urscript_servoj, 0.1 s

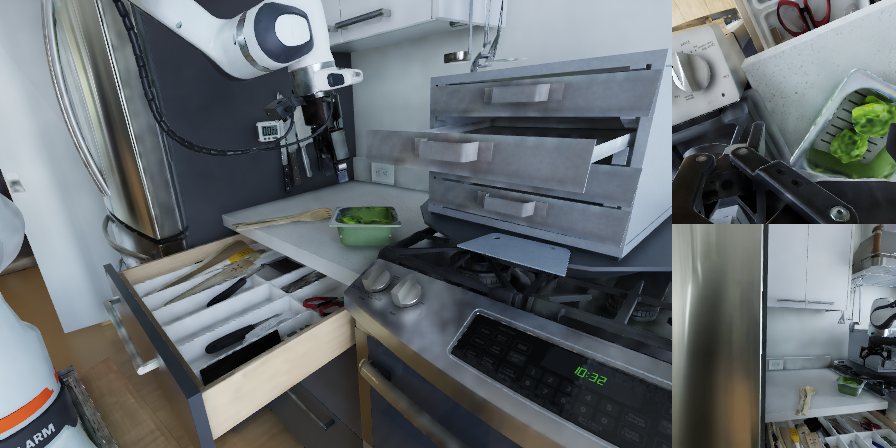R joints -19 -5 20 -121 -3 125 29, 565 3 187, 12 -7 -99, 46 89 -1, 88. Camera 60 -500 339, 66 67 -33, 69 -72 -7
servoj([-0.3268, -0.0899, 0.3473, -2.1140, -0.0440, 2.1864, 0.5139])
rq_move(0)

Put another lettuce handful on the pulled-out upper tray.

servoj([-0.3074, 0.0369, 0.3753, -2.0490, -0.1281, 2.2423, 0.6848])
